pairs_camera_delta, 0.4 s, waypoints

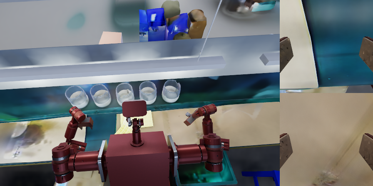R 405 220 1268, 1 34 94, 75 -63 22, 74. L -430 282 1246, 2 59 81, 100 -3 0, 74. Camera 1280, -2 -57 -82

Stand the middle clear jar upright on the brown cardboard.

L: position x=+24 y=-36 z=+12 rotation rx=+4.8 ry=+0.3 rz=+0.6
